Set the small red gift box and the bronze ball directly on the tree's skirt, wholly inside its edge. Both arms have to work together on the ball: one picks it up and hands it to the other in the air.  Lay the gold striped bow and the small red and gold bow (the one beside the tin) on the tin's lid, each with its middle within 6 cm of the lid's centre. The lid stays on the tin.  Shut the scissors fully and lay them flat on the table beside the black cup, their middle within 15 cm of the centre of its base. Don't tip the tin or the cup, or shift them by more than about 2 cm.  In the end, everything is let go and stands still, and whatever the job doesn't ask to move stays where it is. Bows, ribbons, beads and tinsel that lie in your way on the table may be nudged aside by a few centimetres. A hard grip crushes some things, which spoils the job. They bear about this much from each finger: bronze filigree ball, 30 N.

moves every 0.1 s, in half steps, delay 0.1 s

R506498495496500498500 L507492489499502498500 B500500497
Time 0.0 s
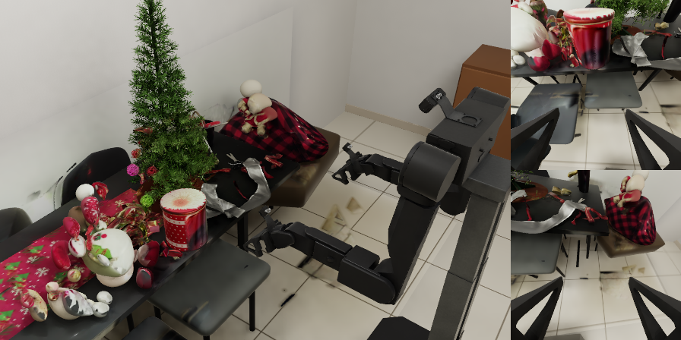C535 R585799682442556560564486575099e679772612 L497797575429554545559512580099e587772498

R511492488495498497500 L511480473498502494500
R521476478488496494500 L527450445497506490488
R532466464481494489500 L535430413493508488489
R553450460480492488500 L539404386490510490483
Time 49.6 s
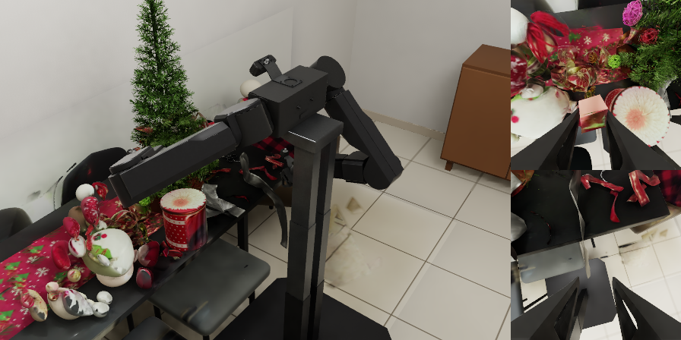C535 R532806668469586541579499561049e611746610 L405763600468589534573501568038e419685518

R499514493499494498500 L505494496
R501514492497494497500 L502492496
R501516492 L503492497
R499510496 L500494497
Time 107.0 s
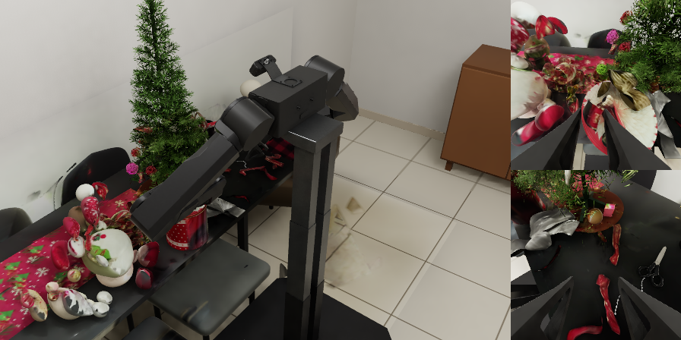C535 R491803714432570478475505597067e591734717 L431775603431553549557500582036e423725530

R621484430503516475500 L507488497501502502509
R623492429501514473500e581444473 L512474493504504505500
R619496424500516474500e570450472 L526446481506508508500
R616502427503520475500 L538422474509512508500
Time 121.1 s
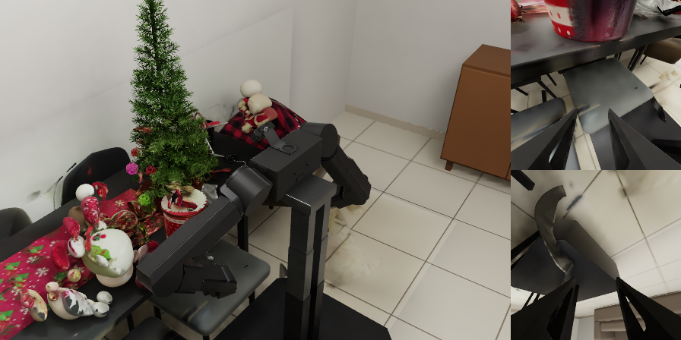C535 R571916702508595470598499522061e605813682 L456843579462550577590501544047e425771517

R509540492e531550506 L504538505e495554497
R509538492e528548506 L504536505e495552497
R509538492e525546505 L504536505e496550498
R508538491e522544505 L505536506e496550498
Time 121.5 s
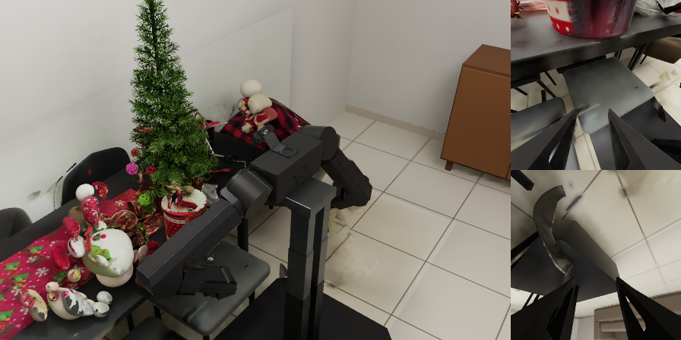C535 R572918702508595470598499522061e607815682 L456844579462550577590501544047e424773517

R508536491e519540505 L505536506e497548500
R508536491e517538505 L504534505e497544500
R508534491e513534503 L504532505e497540500
R510534490e510532500 L504532505e498538501
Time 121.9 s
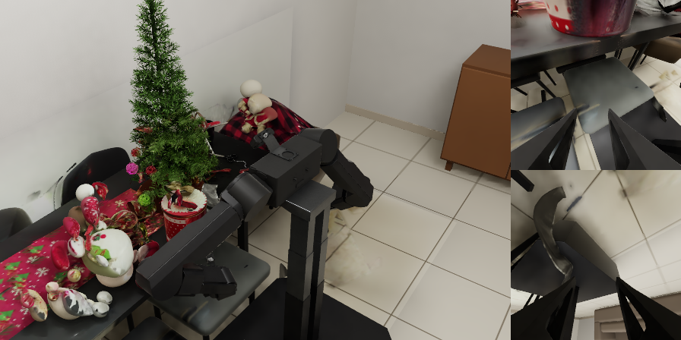C535 R571918703508595470598499522061e608817683 L456845579462550578590501544047e424774517

R508530488e508528501 L505528506e498536501
R508524488e508522501 L505522506e498530501
R508520488e508516501 L505516506e498524501
R511512488e508510501 L504508505
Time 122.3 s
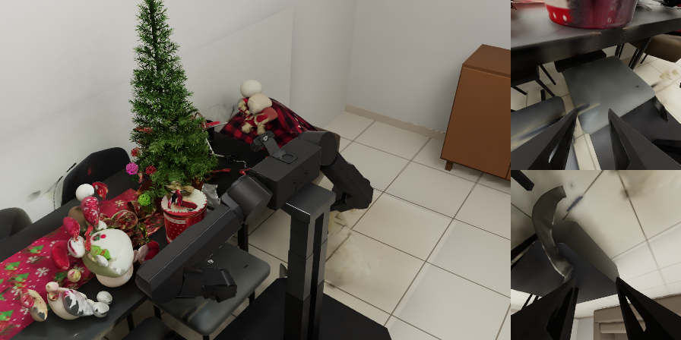C535 R572921703508595470597499522061e608819683 L456847579462550577590501544047e424776517

R509504492e513504503 L504504505
R507502492e513504503 L504504505
R507502492e513504503 L504504505
R507502492e513504503 L504504505
R505502493e513504503 L504502505
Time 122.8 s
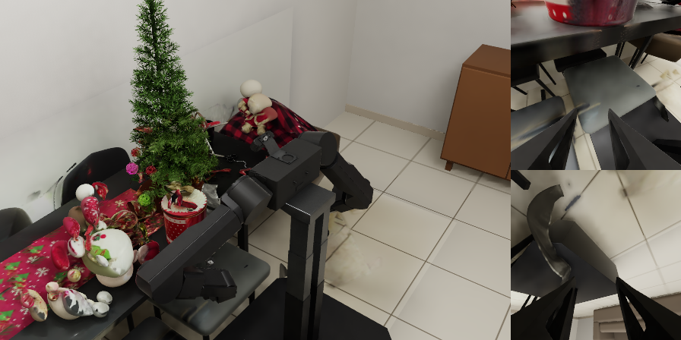C535 R573921702508595470597499523061e608819683 L456848579462550578590501544047e424777517

R502502496e510506502 L503502503
Re510506502
Re510506502
Re510506502
Re510506502
Re510506502
R487506500
R474512503500496500500
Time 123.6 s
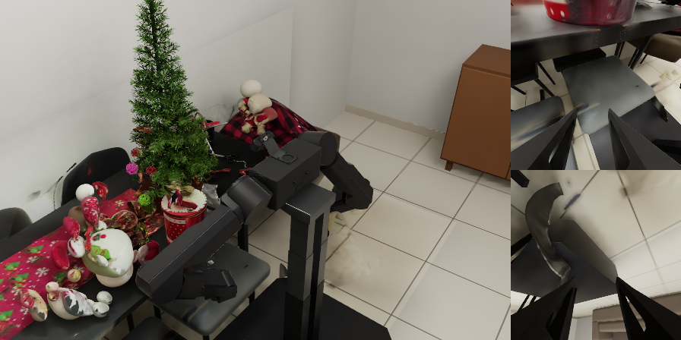C535 R573922702509595469597498524061e607820683 L456848580462550578590500544047e424777517

R440522515497492500500
R404532521496492501500
R384538525494490502500
R391540519493490498500
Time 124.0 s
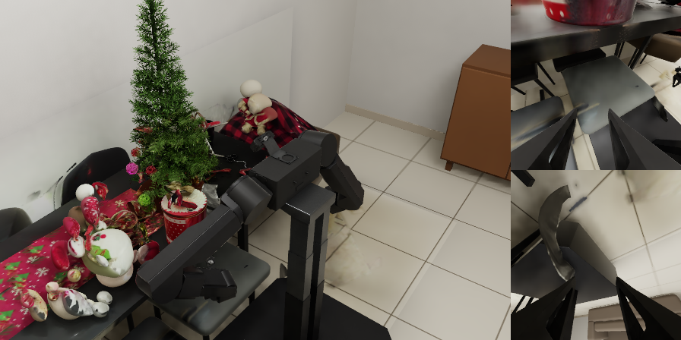C535 R561926704512594469595498530061e597824687 L456848580462550578590500544047e424777517

R401542521495490497500
R400540520493490498500
R416542511493492495500
R433544503495494494500
